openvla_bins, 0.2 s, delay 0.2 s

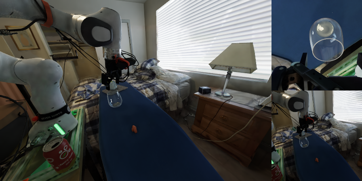R -139 -24 524, -13 83 54, -41 46 -79, 87. Camera 289, -11 -92 -38

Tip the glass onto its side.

125 140 136 129 126 130 254
